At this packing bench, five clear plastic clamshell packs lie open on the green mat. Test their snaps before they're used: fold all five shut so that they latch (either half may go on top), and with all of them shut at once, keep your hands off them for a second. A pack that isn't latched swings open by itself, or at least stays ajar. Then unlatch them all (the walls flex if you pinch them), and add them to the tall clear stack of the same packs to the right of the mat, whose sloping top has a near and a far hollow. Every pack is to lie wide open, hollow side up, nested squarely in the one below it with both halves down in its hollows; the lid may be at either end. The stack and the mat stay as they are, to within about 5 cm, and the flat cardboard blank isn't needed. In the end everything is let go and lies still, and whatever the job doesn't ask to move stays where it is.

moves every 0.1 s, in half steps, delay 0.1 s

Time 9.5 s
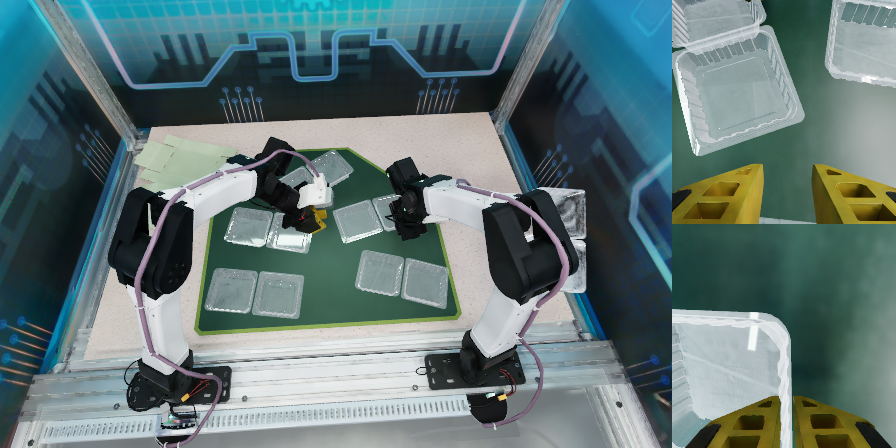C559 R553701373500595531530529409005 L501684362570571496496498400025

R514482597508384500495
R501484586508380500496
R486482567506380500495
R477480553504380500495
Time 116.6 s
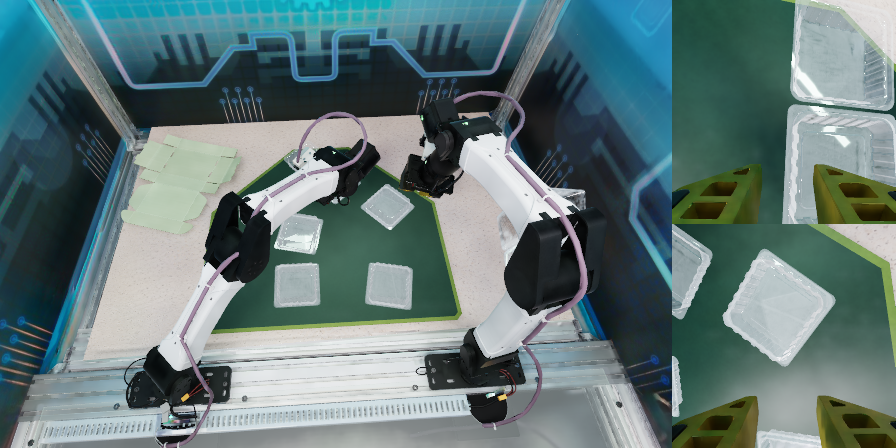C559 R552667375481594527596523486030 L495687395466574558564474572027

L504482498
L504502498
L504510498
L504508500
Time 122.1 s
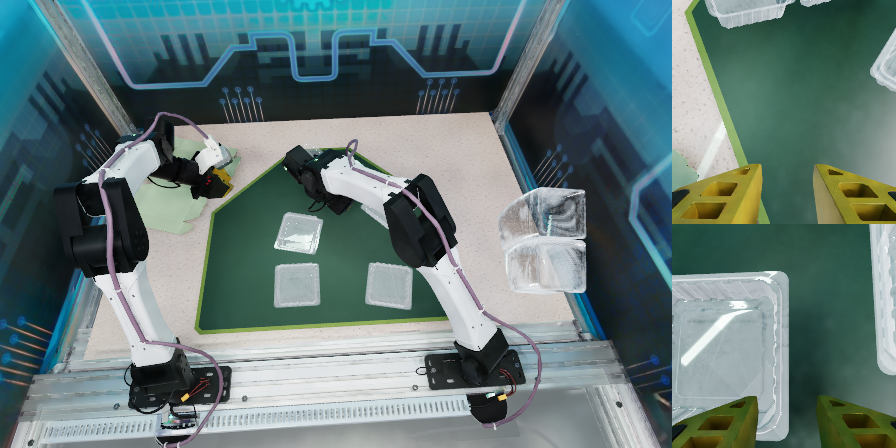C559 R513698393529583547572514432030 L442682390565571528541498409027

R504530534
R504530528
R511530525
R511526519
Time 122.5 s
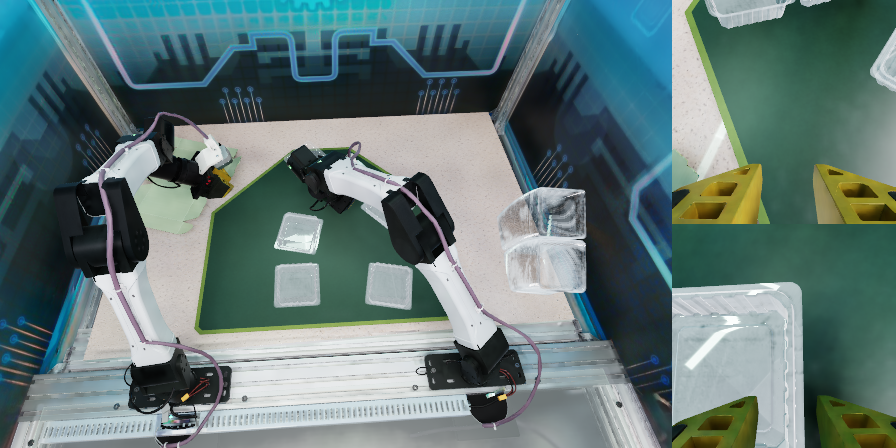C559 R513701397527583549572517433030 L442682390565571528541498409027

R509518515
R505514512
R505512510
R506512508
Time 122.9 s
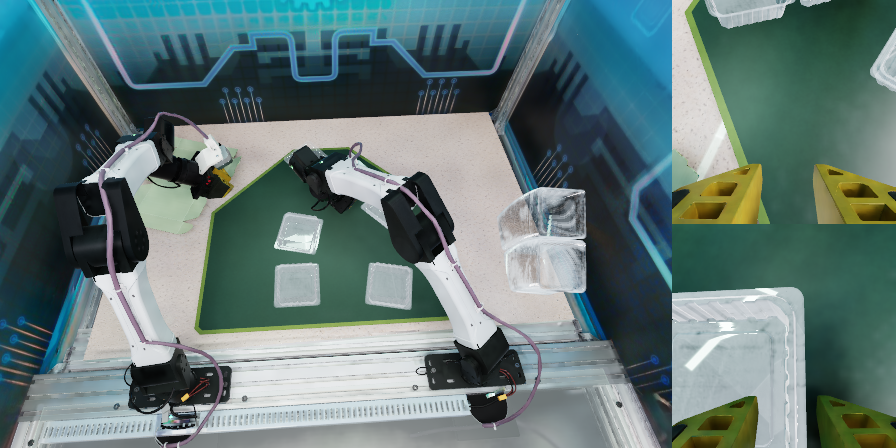C559 R513702398527582550572517433030 L442682390565571528541498409027

R506512506
R502506504
hold
R498502500498500502470
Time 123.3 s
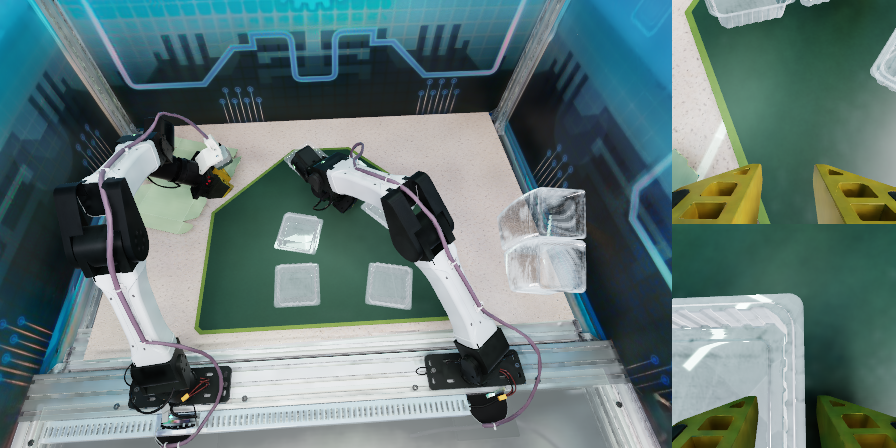C559 R514704399527583549572516433030 L442682390565571528541498409027

R498502500498500502470
R500500502500500502490
R502502496498500500495
R502502496498500500495
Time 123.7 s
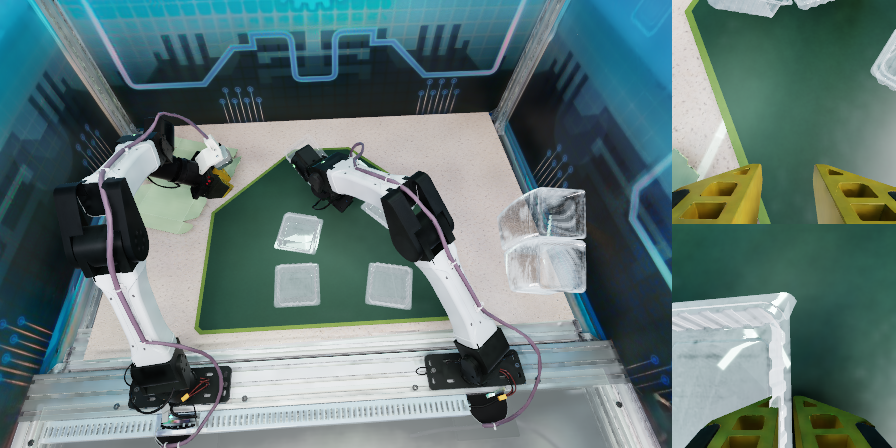C559 R514704400526583550572518433006 L442682390565571528541498409027

R502502496496500498495
R502502496
hold
R502492498
R502484498498498500495
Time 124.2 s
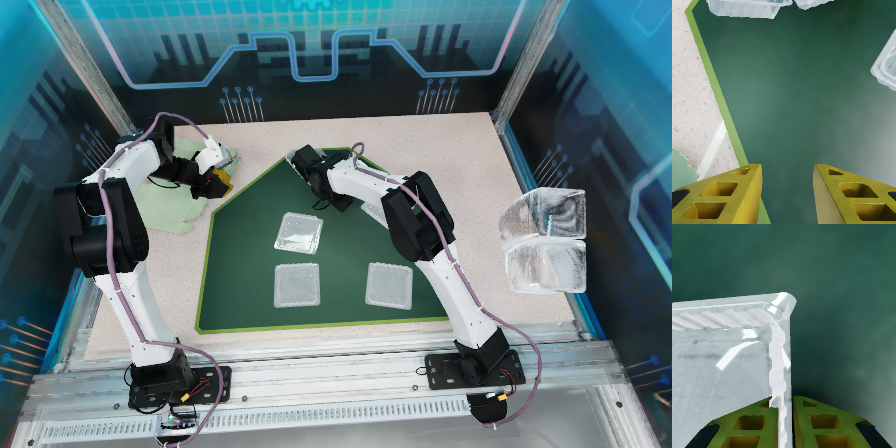C559 R514704400526583550572518433005 L442682390564571528541498409027

R500480500498490500495
R500476502498480498495
R491476513500446500495
R482476525502416502495
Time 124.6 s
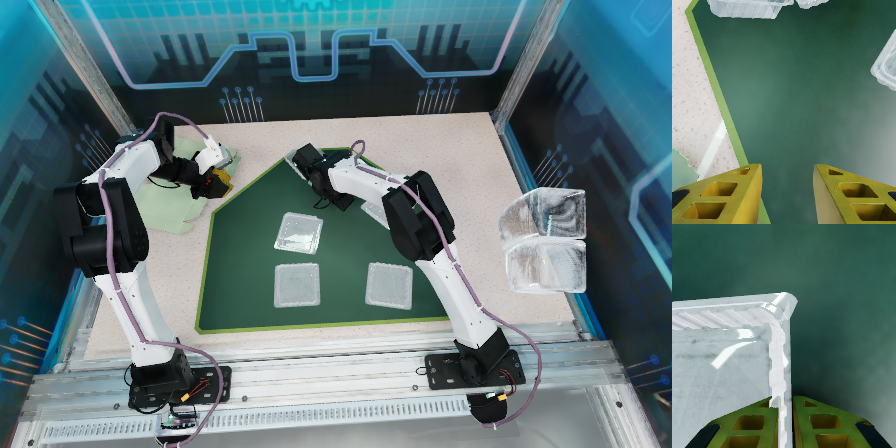C559 R514704400525583550576515436005 L442682390564571528541498409027

R464474536502396504495
R443474549504388506495
R419476549506386508495 L502512500
R410476539506388508495 L504522500
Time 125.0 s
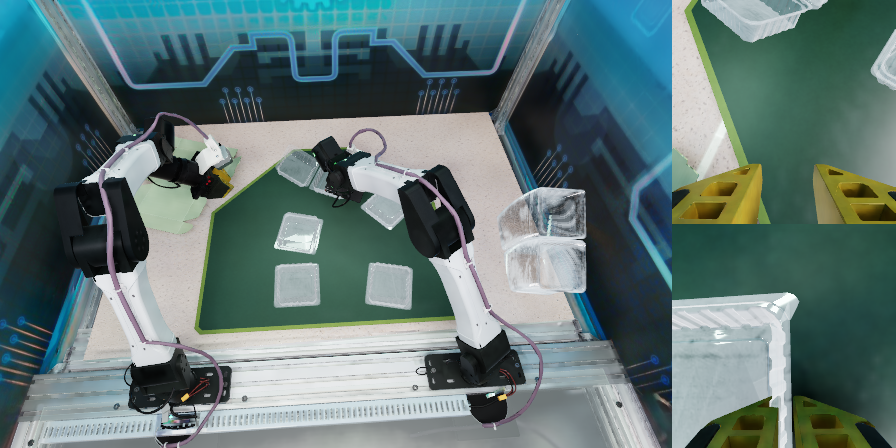C559 R515703406504585553595513472005 L442682390565571528541498409027

R402478532506392506495 L510552499
R398480534506396506495 L514580497
R414486527508418506495 L518592495
R437492510504438502495 L518586499
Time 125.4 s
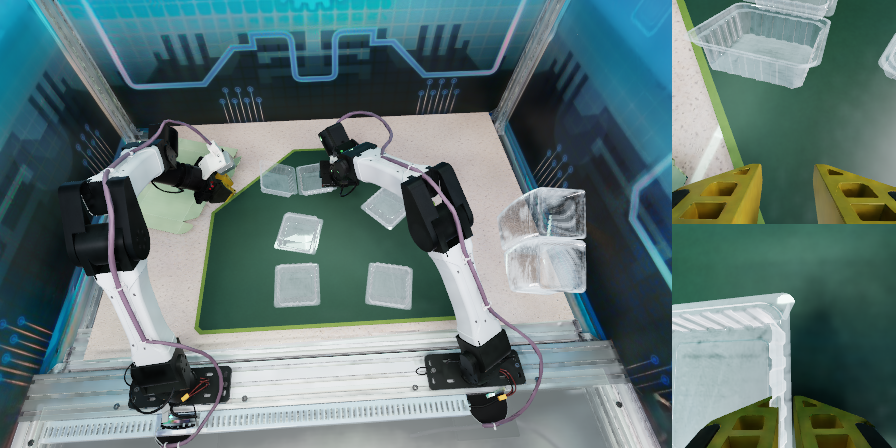C559 R503702412476584548597517519005 L443689389565571527541497409027

R462502494502460500495 L516564507
R474508492500476500495 L515552511506500500500
R483516491500486500495 L513540509
R486520493500490500495 L512536505
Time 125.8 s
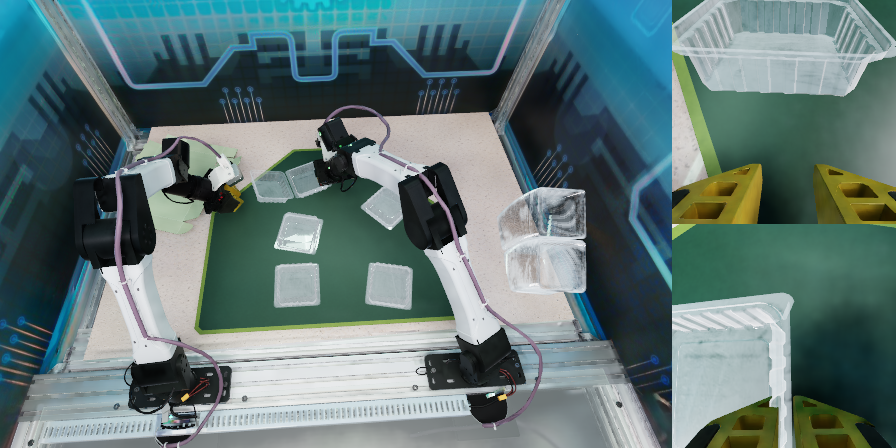C559 R499702414467584544592517537005 L445699390565571527541497409027

R488516495500492500495 L508526498
R490512497 L506518496
R490508497 L504514492
R490506497 L505514490
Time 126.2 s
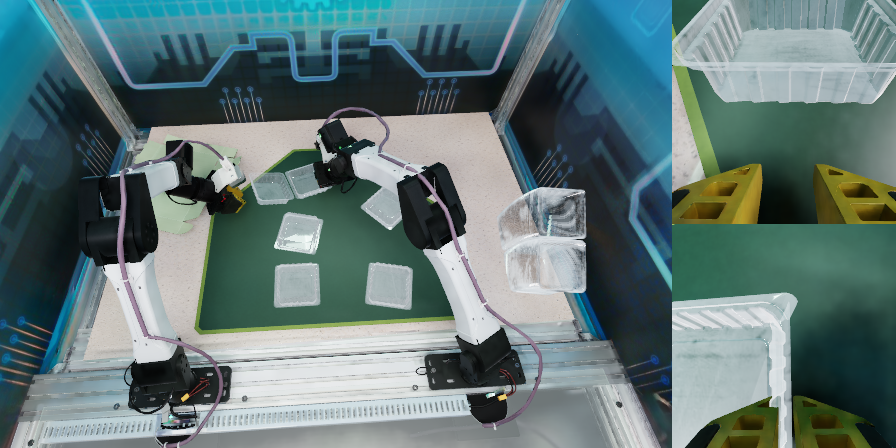C559 R498703413467584542591517538005 L445701392565571528541499409027

R490506497 L505514490
R490506497 L504510492
R490506499 L504504498
R492506498
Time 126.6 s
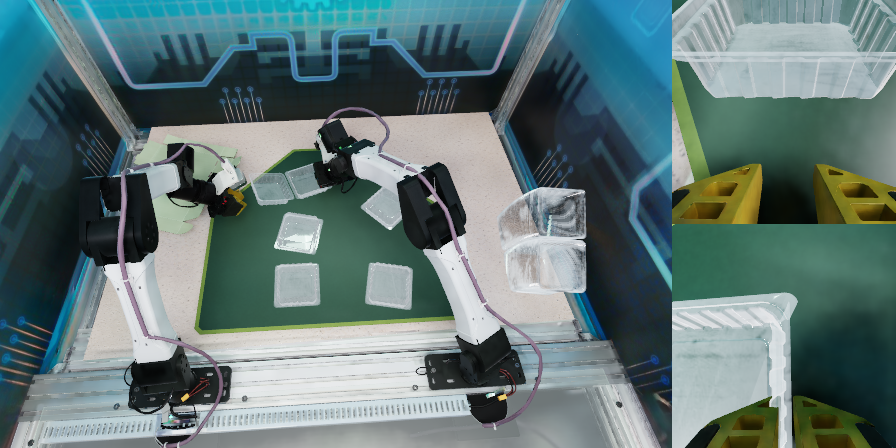C559 R498703413466584542591517539005 L446703390565571527541498409027

R494506498
R496506498
R498506498
R500506498
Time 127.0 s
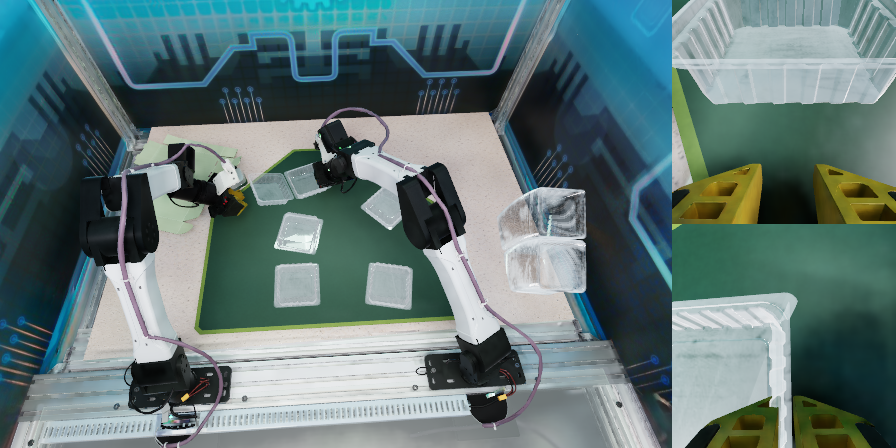C559 R498704413465584543590517540005 L446703391565571528541498409027

R502504498
R502504498
R502504498
R502504498
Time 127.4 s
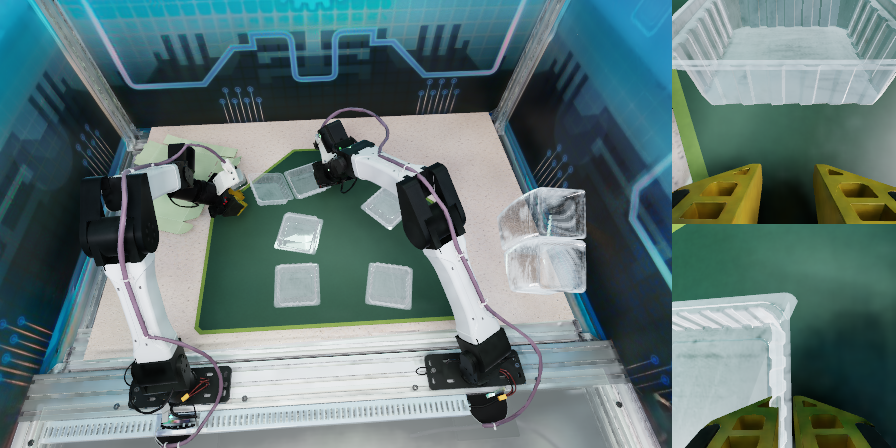C559 R497704414465583543590517540005 L446703391565571528541498409027

R502504498
R502504498
R502504498
R502504498 L518500505
R502504498 L535500512
R502504498 L553494521
R500504498 L560488528
R500504496 L548446533
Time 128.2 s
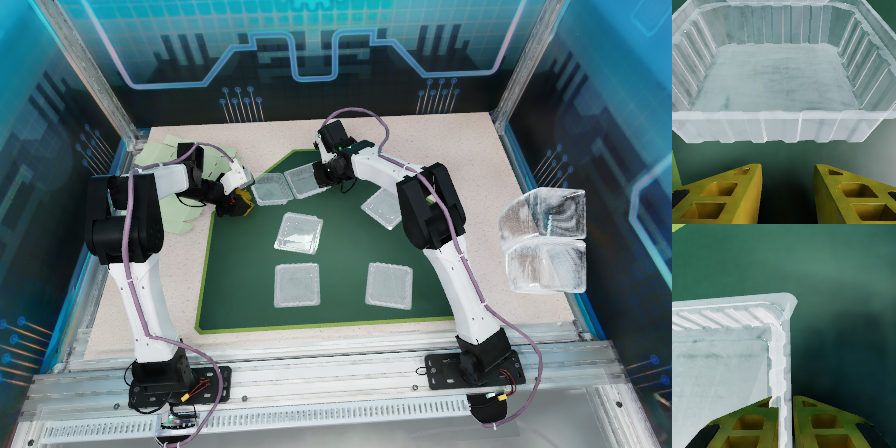C559 R497704414465583543590517540005 L452703390565572525540496408027

R500504498 L536398540506496500500
R500502498498502502495 L535380544508496500500
R500502498498502504495 L542378537506496500500
R500500498493502512495 L556394527
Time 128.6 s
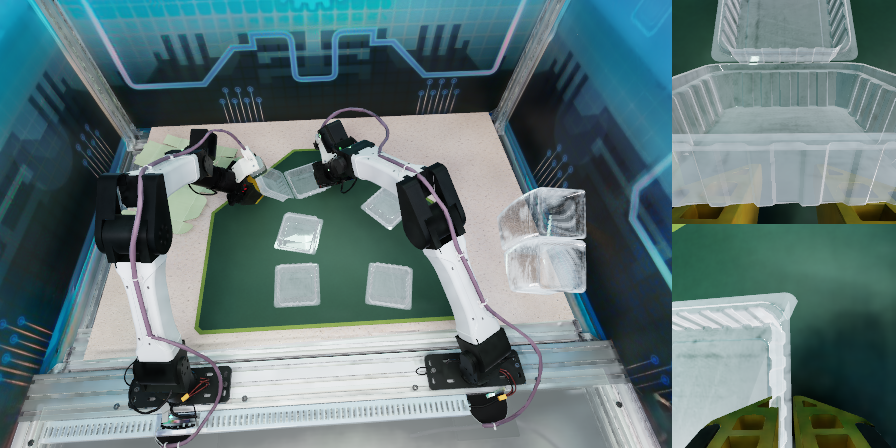C559 R497704414465583543590517540005 L459696396565571527540498408027

R500496500491502519495 L566400528
R498494498489500523495 L568418530
R498492496486500525495 L568438532
R498492496489500517495 L551466525
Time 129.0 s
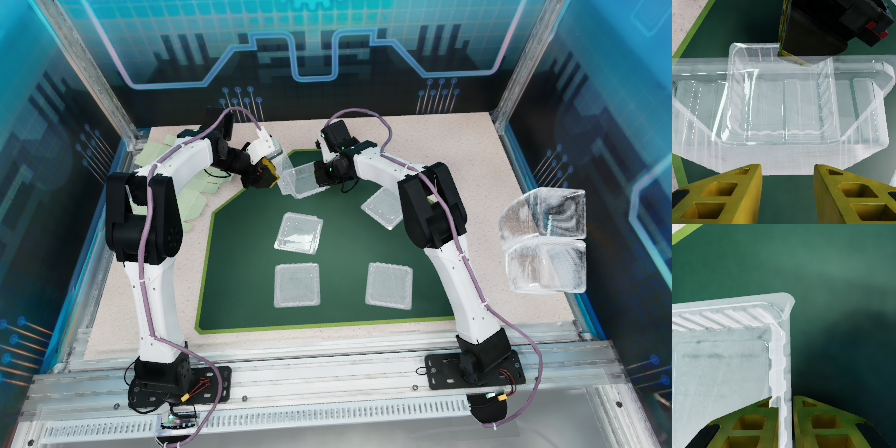C559 R497704414459582541589525539005 L471684400565571527539500408027

R500492494493500512495 L535488522494496502500
R500492494496500508495 L515498513494494502500
R500492494496500506495 L503494510496496502500
R500492494 L500488508
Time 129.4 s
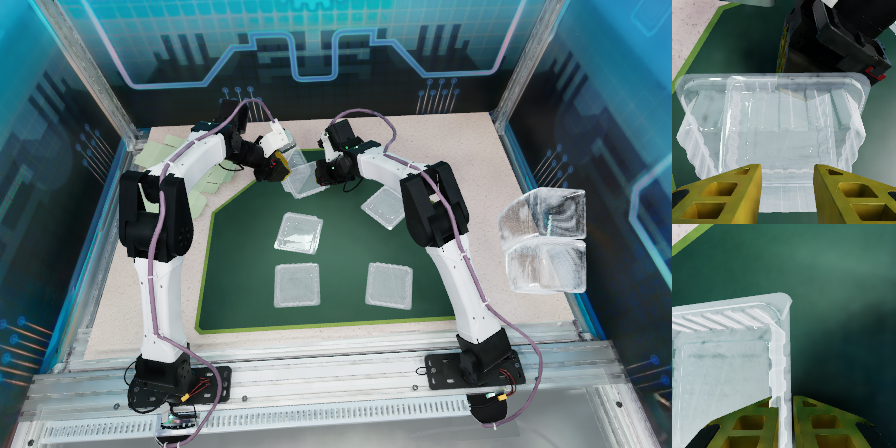C559 R497704414455580539587530539005 L477683403565571527540498408027

R502492494 L500484508
R502492494 L500484508
R502492494 L500484508
R502492496 L500484508
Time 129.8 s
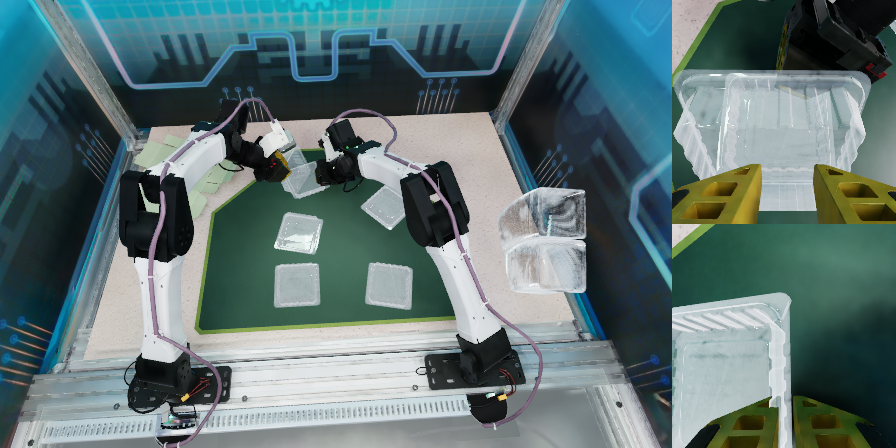C559 R497704414454580539587532538005 L477683403564572526540497409027

R500490496 L500486508
R500490498 L500494504
R500490498
R500490498
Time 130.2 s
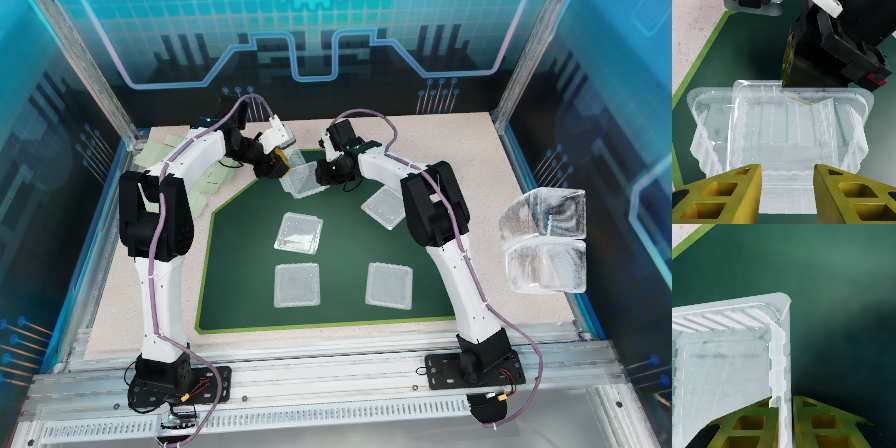C559 R497704414453580538587532538005 L477681404564571527541498409027

R500490498
R500492498
R502492498
R502492498
R502492500
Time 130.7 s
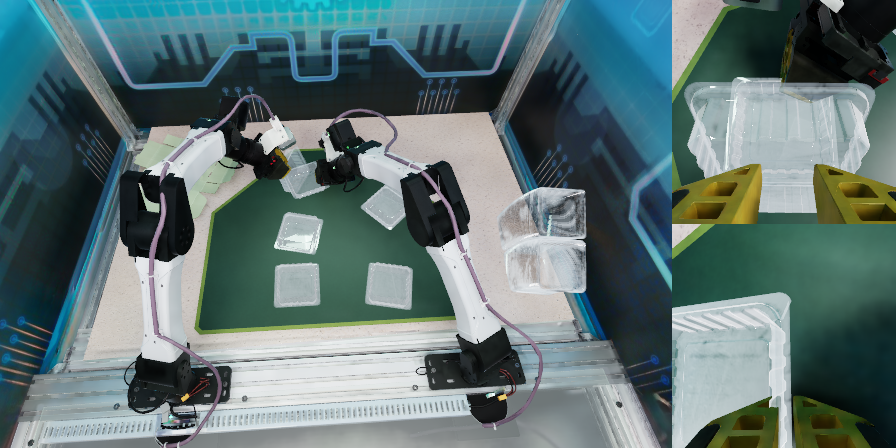C559 R497704414453580538587532538005 L477681404564572527541498409027

R500492502
R500492504
R500492504
R500494504
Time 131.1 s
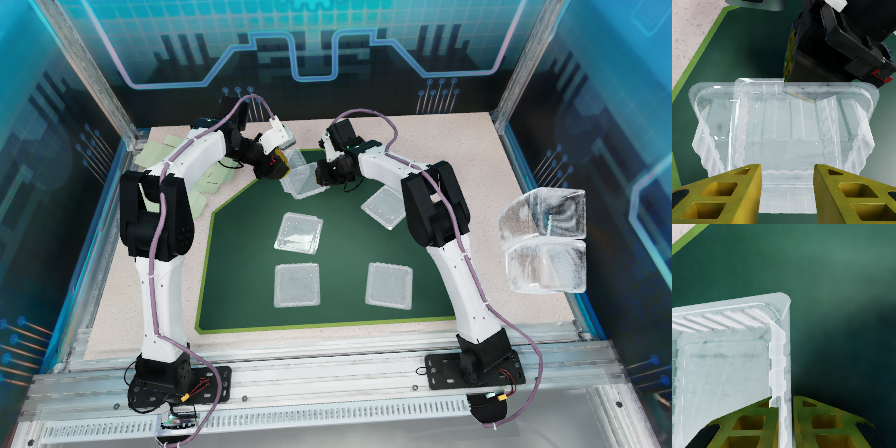C559 R497704413453580537587533538005 L477681404564572527541498409027

R500492504504500500514
R500492506504500500512
R500488508504500500523
R500490508504500500514
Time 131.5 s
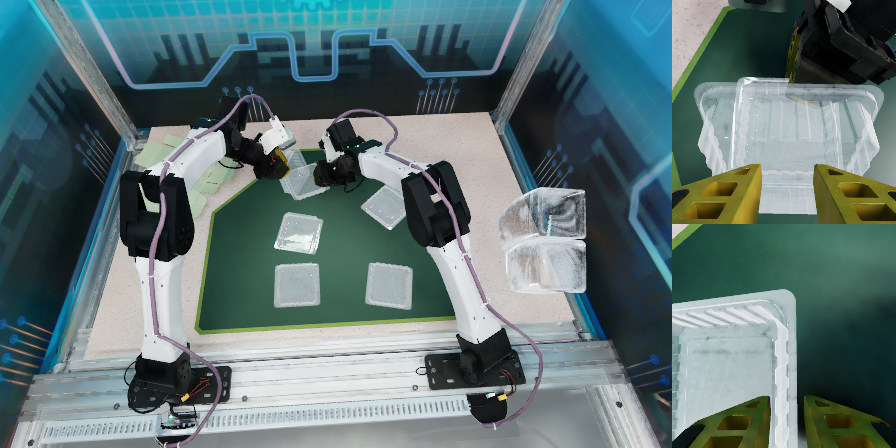C559 R497703412453581535586534538020 L477681404564572527541498409027

R499468510504502500508
R501450512506502500500
R499436514506502500500
R497424518510502501500
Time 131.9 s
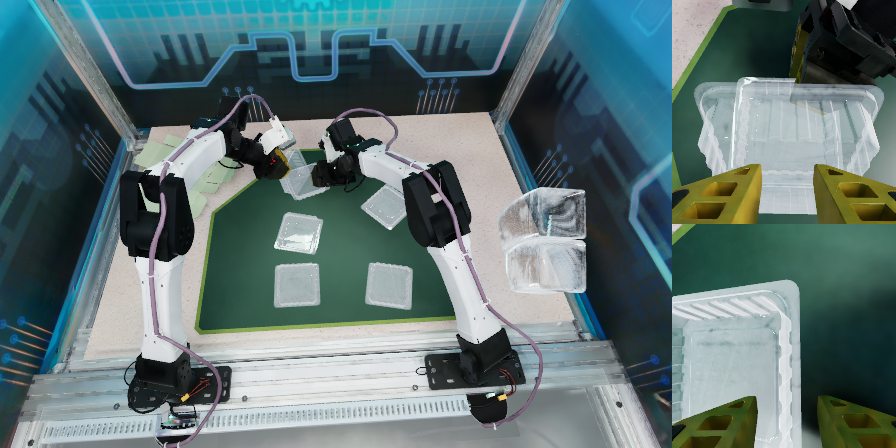C559 R497703410454583533587534537030 L477681404564572527541498409027

R492426528514502505500
R488428535520502507500
R486430539521502509500
R483428541523502509500
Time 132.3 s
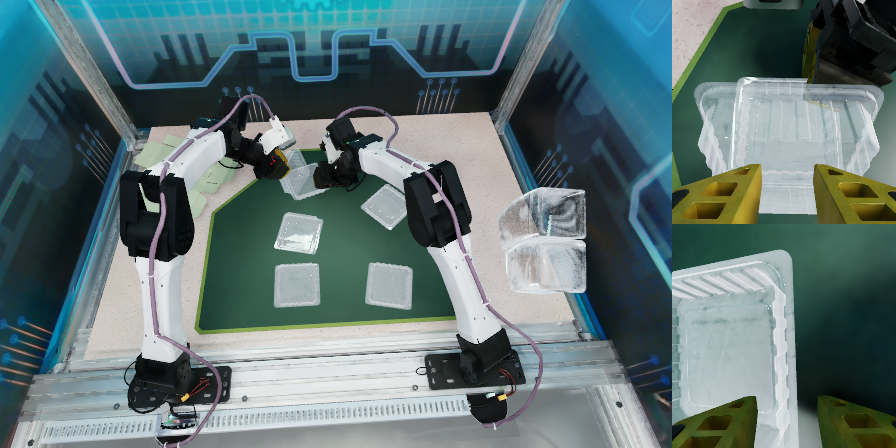C559 R499703408457586528588533535030 L477681404564572527541498409027

R481428543525502512500
R481426545525502512500
R481432543523502511500
R484446537519500509500
